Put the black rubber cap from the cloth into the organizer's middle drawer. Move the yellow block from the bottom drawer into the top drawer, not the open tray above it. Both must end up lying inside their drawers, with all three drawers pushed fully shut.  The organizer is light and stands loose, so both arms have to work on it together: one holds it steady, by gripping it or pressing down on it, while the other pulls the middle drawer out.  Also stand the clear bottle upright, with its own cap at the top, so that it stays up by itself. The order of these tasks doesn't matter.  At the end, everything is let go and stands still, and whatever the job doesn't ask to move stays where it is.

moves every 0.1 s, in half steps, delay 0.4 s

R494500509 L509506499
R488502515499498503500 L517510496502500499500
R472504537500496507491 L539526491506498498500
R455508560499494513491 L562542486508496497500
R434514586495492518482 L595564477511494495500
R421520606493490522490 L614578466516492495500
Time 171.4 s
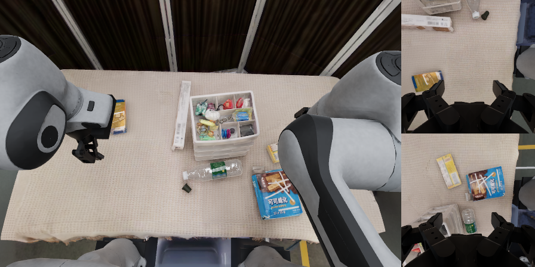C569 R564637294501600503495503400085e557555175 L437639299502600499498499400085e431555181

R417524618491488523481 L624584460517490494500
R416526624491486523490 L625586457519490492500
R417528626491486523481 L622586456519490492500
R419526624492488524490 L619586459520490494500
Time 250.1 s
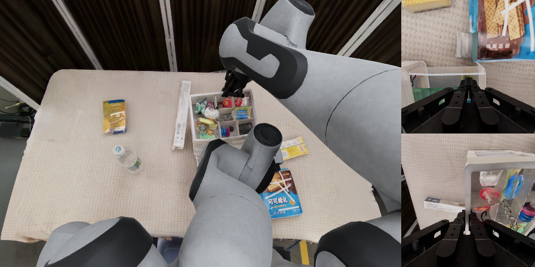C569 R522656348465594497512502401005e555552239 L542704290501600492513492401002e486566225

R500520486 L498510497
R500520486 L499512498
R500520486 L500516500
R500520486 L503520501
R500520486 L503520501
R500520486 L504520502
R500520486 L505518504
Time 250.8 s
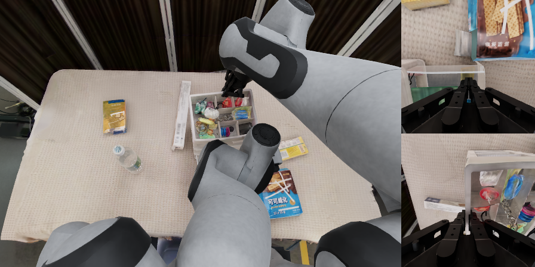C569 R522656348465594497512502401005e555552239 L542704290501600491513491401002e486566225

R500520486 L503516505
R500520486 L503516505
R500520486 L503516505
R500520486 L503516505
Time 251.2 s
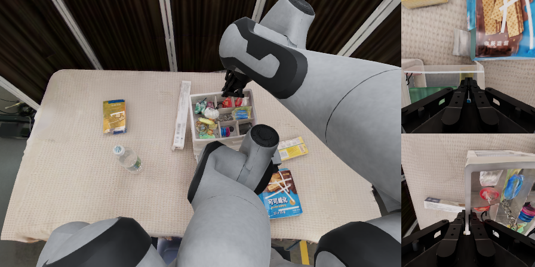C569 R522656348465594497512502401005e555552239 L541704289502600491513491401002e486566225

R500520486 L502514506
R500520486 L502514506
R500520486 L503514505
R500520486 L503514505
R500520486 L502514503
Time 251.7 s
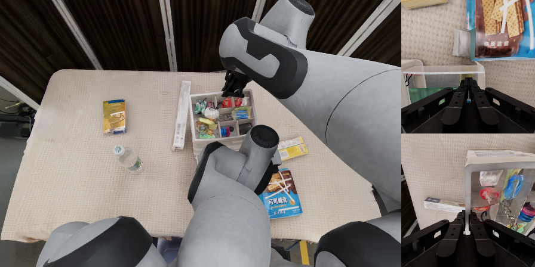C569 R522656348465594497512502401005e555552239 L542705289502600491513491401002e486566225

R500520486 L502514503504500502499
R500520486 L502514503509500503499
R500520486 L502514503515500505499
R500520486 L500514500523500506499
R500520486 L499514496527500509499
R500520486 L497514492530498509499
R500520486 L495514492531498511499
R500520486 L492514495531498511499
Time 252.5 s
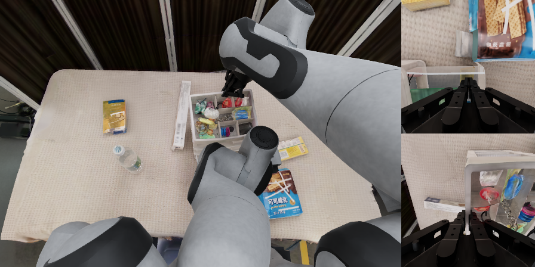C569 R522656348465594497512502401005e555552239 L542705291503600496513495401002e486566223

R500520486 L490516499532498513499
R500520486 L489516502529498512499
R500520486 L488516503529498512499
R500520486 L486516504524498511499
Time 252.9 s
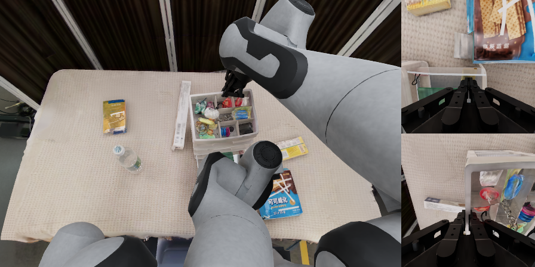C569 R522656348465594497512502401005e555552239 L543705289502600509513508401002e486566218

R500520486 L487518502519498511499
R500520486 L486518500514498510499
R500520486 L487518499508498509499
R500520486 L486518497507498510499
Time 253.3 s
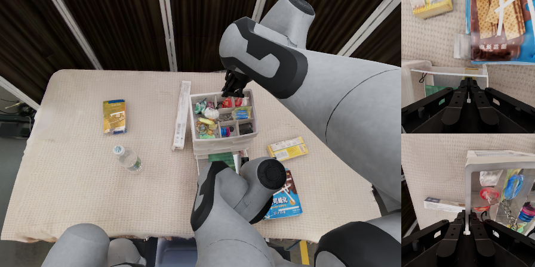C569 R522656348465594497512502401005e555552239 L543705289501598520513520403001e487567212

R500520486 L486518497505498508499
R500520486 L486518497505498508499
R500520486 L486518497505496508499
R500520486 L486518497505496508499
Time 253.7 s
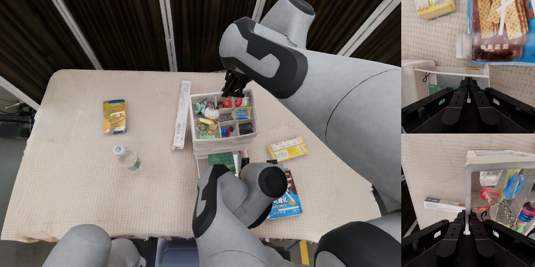C569 R522656348465594497512502401005e555552239 L543705290501597524513523404001e488568210

R500520486 L488518496505498508499
R500520486 L489510498504498509499
R500520486 L492502498503498508499
R500520486 L494488499498498508499
R500520486 L498474501495498508499
R500520486 L498474501490496507514
R500520486 L502474503486496504508
R500520486 L502480503477498501523
R500520486 L501486504468498499512
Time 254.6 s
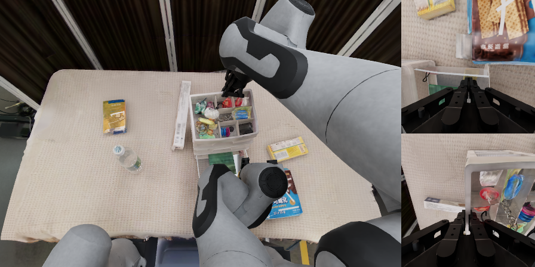C569 R522656348465594497512502401005e555552239 L542704290499597523512523403001e488568210

R500520486 L502488503463500495528
R500520486 L504488502464500492515
R500520486 L508486497470500494517
R500520486 L510484493478500495505
